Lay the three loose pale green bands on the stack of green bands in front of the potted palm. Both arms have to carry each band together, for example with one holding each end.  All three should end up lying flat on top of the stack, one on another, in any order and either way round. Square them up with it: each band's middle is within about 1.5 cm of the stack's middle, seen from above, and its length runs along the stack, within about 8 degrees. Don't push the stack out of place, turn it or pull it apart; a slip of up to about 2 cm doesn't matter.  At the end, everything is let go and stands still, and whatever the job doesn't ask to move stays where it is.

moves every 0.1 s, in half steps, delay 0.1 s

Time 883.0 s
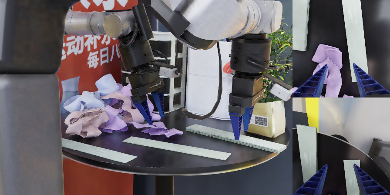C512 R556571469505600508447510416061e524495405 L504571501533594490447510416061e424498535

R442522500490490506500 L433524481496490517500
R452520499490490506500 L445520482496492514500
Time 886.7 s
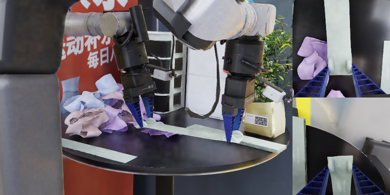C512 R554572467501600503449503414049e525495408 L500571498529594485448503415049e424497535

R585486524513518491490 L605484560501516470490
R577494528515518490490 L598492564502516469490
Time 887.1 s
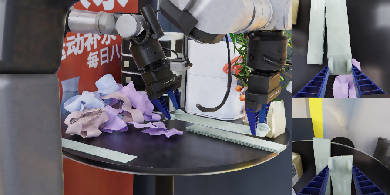C512 R570569472508599512439515422049e528493412 L521569509546586480438515423049e427494536

R544520533511510491490 L558516555503508482490
R538522528509508492490 L550520549503506485490
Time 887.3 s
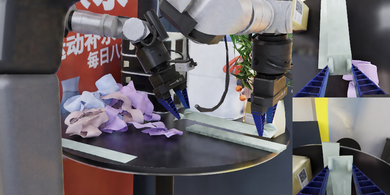C512 R575571476513598516437520425049e528493414 L527570514552583478436520426049e429494535

R528526523506506495490 L537522539502504487490
R521528519505504496490 L527524535501502492490
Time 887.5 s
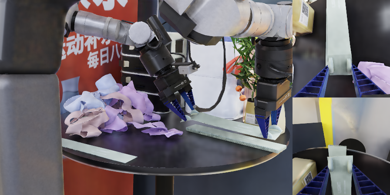C512 R579573479516597519436524428049e527494416 L532572518555580477435524428049e432493533

R516522512 L518520524
R509518508 L513514521
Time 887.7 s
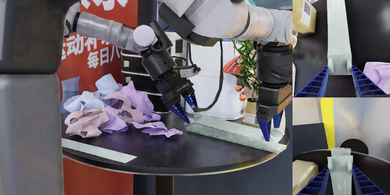C512 R581576480517596520435526429049e527494418 L534574520557579476434526429049e434493530

R507510505 L506506513e513486499
R503504500 L502502509e505488506
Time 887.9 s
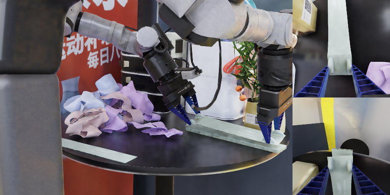C512 R581577481517596520435526429049e527494420 L535576521557578476435525429049e436493529

L501500510
L501500507
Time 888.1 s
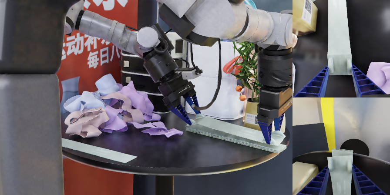C512 R581577481517596520435526429049e527494420 L535576521557579476435526429049e436492529

L501500507
L501500507
L500500506
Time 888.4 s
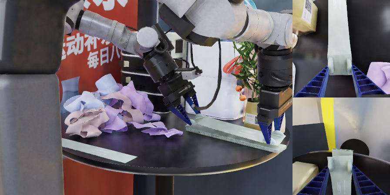C512 R581577481517596520435526429049e527494420 L536576521557579476435526429049e437492529

L500500506
L498500504
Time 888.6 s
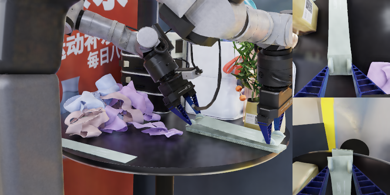C512 R581577481517596520435526429049e527494420 L536575522557578476435526429049e436492529

hold
hold
hold
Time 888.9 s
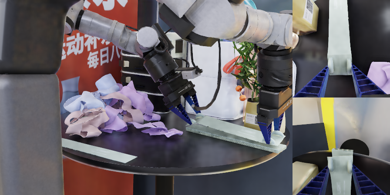C512 R581577481517596520435526429049e527494420 L536575522557578476435526428049e436492529

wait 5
R502500499499500498514 L500502503501500502514
R502500499499500498514 L500502503501500502514
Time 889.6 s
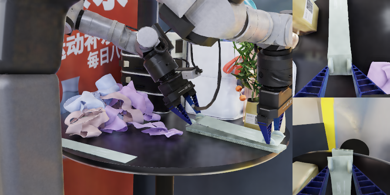C512 R581577481517596520435526429050e527494420 L536575522557579477435526428050e436492530

R497494500501500502510 L499494498500500500511
R493488504 L501484492
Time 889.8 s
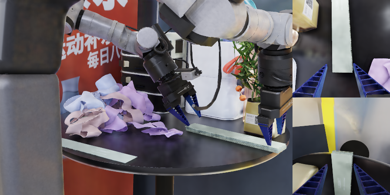C512 R582577481518596519435526428060e527494420 L535576524557579478435526428061e436491530

R484478500500500503500 L485484486500500503500
R472474501498498504500 L476486478500498506500e482484537
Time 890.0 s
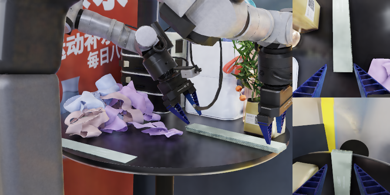C512 R581576480517597519435526429061e527494419 L534574524557579478436526428062e435491532

R444472496498496504500 L457482463499498508500e473480545
R421472492498494507500 L441476459501498513500
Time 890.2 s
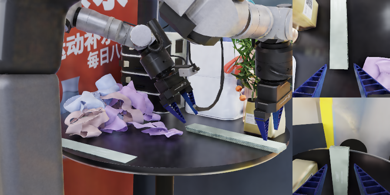C512 R578573480516597518435524428061e527494417 L530573522555581479437524426062e432490536

R392478485497492508500 L419474440500496518500
R376482483497492508500 L405474434500494521500
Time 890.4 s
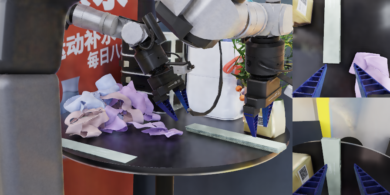C512 R569571478513598517436521427061e525495411 L523571519550584481438520424062e428488541

R365492479495490510500 L395478427500494521500
R364498478495492510500 L392484430500492521500
